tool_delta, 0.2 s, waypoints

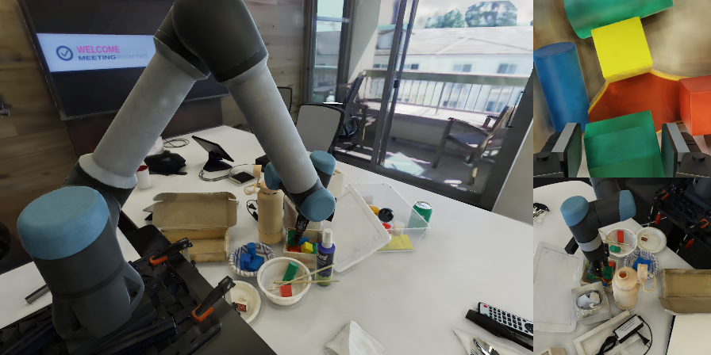R 97 558 699, -18 97 13, -32 7 -94, 40. Camera 645, -1 44 90, 100 2 0

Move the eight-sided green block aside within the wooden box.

R504502515500500500486
